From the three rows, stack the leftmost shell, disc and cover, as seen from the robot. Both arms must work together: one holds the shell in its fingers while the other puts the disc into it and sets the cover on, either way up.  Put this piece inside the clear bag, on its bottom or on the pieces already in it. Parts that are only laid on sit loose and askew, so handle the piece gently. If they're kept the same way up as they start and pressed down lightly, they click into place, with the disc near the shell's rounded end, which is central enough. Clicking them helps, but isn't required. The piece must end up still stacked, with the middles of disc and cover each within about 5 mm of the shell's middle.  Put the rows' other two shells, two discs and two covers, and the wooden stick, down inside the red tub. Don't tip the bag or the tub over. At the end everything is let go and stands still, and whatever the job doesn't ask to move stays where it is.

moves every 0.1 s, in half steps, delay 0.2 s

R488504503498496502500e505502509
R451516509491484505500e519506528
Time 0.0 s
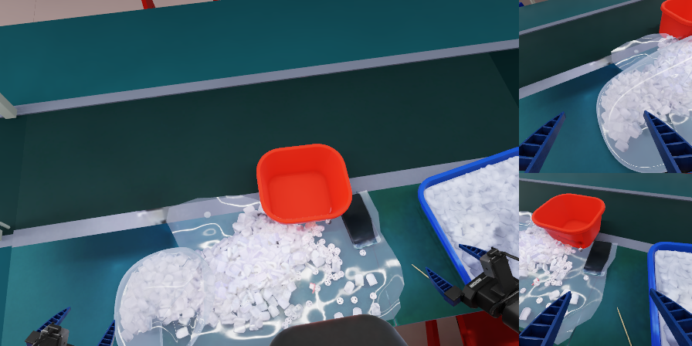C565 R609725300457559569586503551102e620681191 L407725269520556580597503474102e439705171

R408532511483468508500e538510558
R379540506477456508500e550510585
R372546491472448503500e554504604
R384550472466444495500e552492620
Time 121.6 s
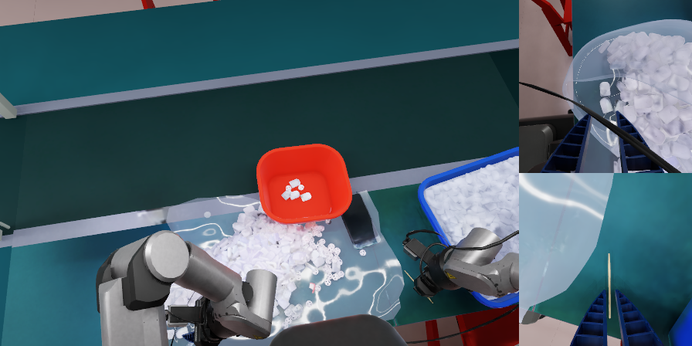C565 R612774292500600500581500559012e633648261 L454754264437577490493506600030e455652282

hold
R500508498
R500516498
R500520498
R500520496
R500514498
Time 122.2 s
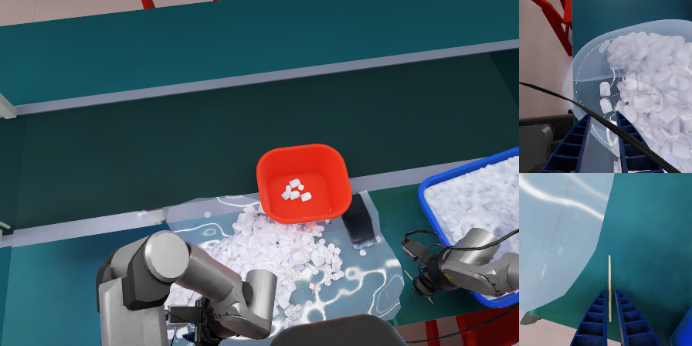C565 R612776292500600500581500558012e633650262 L454754264437577490493506600030e455652282

R500510498
R502506498
R502504498
R500502498500502500488
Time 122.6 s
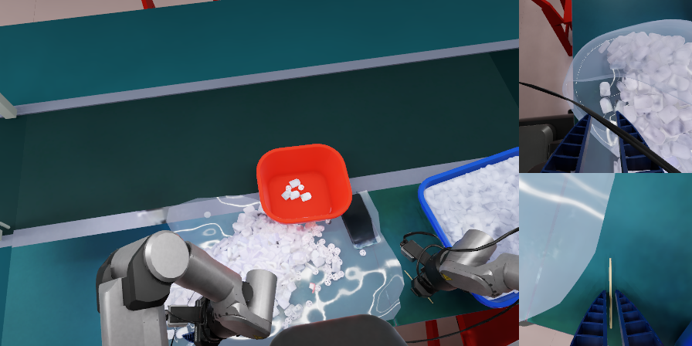C565 R612778292500600500581500558012e633651263 L454754264437577490493506600030e455652282

R500502498500502500488
R498502496
R502500498
hold
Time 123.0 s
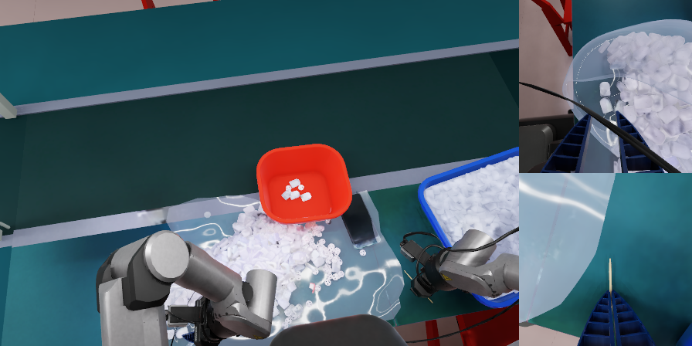C565 R612778292500600500582500558001e633651263 L454754264437577490493506600030e455652282

hold
R502486498
R502474498
R502470502
R500470504
R500470502
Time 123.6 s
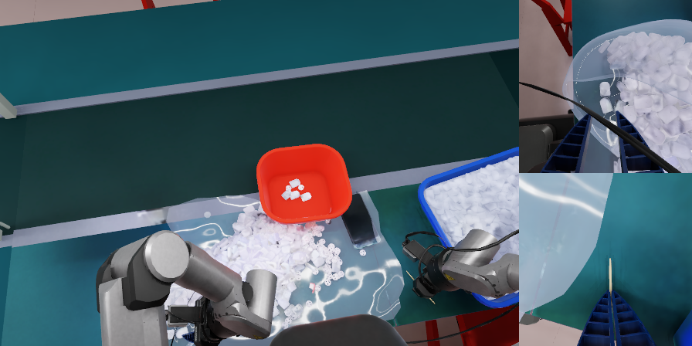C565 R612774291500600499582501557001e633648261 L454754264437577490493506600030e455652282

R500468502
R500480502
R500494504
R500498500
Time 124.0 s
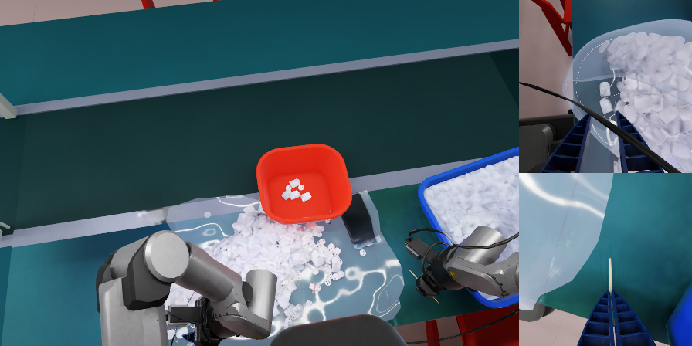C565 R612769291500600500582500557001e634645260 L454754264437577490493506600030e455652282

hold
R491496525504500500499e497504508
R464484593512508501499e487518531
R418464671521518506499e470532559
R369430724527522515499e451536581
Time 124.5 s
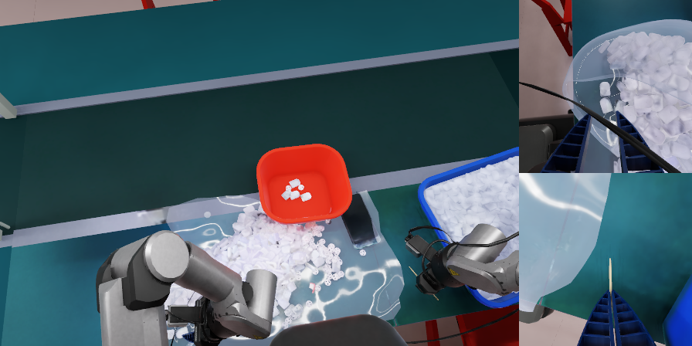C565 R610768298500600502584499555001e631646264 L454754264437577490493506600030e455652282

R329394734528526523499e434528594
R305366713525526531499e420516592
R306356665517522534499e417506582
R336372612509518529499e427498563
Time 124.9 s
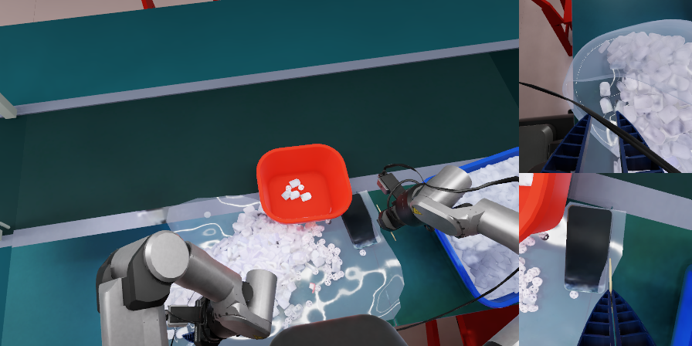C565 R578749342488597520593504537001e621651278 L454754264437577490493506600030e455652282

R393414561506510519499e450496537
R455464524503502508499e480498514
R493494505
hold
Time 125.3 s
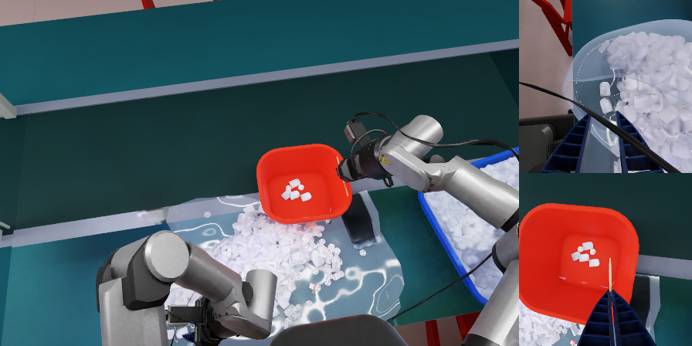C565 R555731357476593526594516530001e611652288 L454754264437577490493506600030e455652282

hold
hold
R492514499498498498499e489506507
R477548506496494498499e470520519
R459588510496486496499e445538531
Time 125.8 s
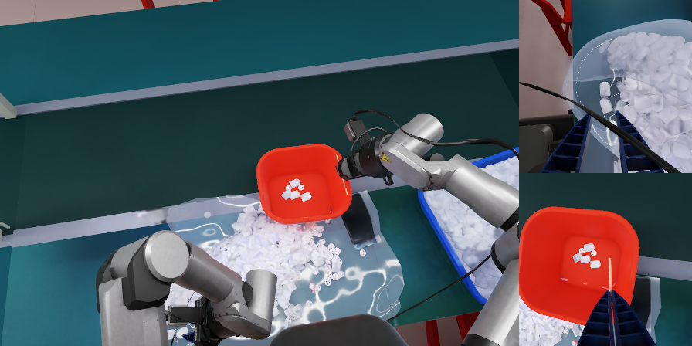C565 R555732357476594526594516530001e608653289 L454754264437577490493506600030e455652282

R449618511497482492499e424552536
R443630508499476486499e408558535
R445626506504474484499e401558526
R451608505506476484499e408550517
